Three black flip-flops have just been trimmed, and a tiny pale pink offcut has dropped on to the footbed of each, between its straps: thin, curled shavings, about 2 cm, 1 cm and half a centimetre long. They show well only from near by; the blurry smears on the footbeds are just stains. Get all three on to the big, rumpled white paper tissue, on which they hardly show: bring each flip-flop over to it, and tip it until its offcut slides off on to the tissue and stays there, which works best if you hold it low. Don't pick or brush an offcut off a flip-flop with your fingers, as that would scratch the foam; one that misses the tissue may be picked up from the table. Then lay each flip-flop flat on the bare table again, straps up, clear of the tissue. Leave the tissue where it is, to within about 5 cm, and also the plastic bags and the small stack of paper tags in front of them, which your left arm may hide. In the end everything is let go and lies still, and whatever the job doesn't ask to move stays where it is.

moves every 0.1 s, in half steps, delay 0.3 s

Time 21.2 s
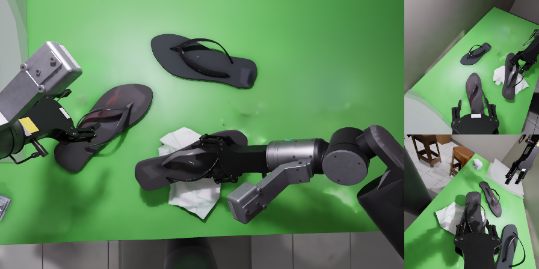C585 R513647240423564499469464588059e610587177 L459635264536589528561500421071e386553186

R503496472534498508490
R501494472534498508490
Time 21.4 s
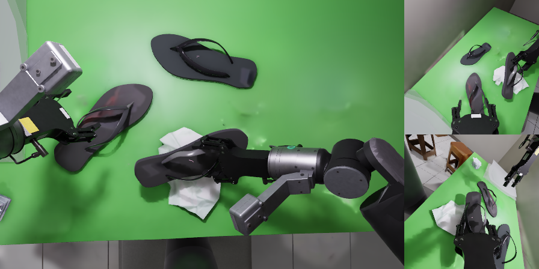C585 R513647239421561508471451582059e612585173 L459635264536589528561500421071e386553186

R503498472532500506490
R501498476522500505490
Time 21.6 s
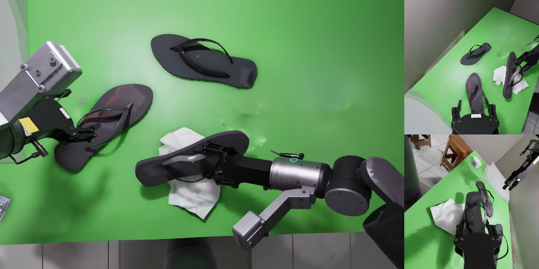C585 R514646238420557517472439574059e614583168 L459635264536589528561500421071e386553186

R501500478512498503490
R499498488
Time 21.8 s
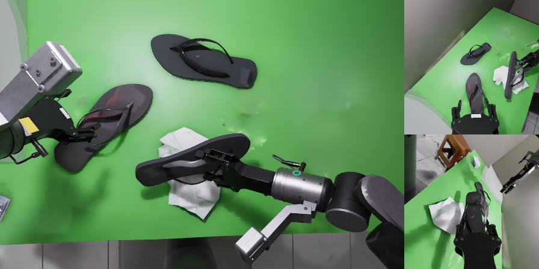C585 R514646236419553524473429565059e616581164 L459635264536589528561500421071e386553186

R498500494
hold
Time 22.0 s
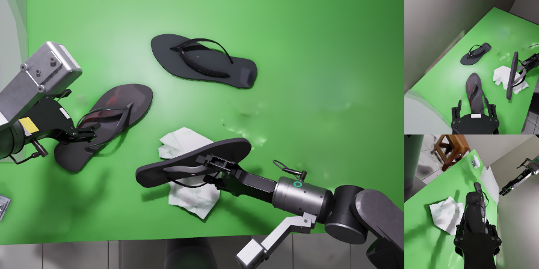C585 R514646234418551527474425561059e616580162 L459635264536589528561500421071e386553186

hold
hold
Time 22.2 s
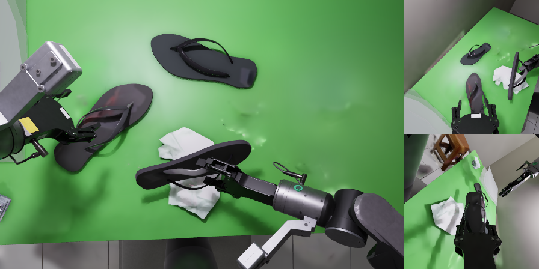C585 R514646234418550527474425560059e616579162 L459635264536589528561500421071e386553186

hold
R506494502494502500490
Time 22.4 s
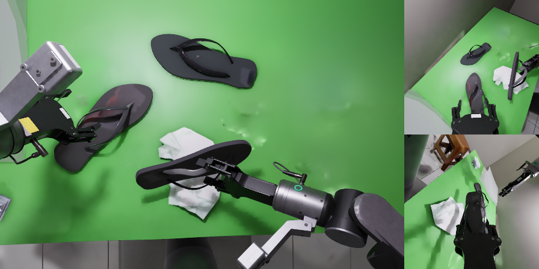C585 R514646234418550527474425560059e617579162 L459635264536589528561500421071e386553186

R516488505490504499490
R539486518480510497490
R555486525470514496490
R578496538462518494490
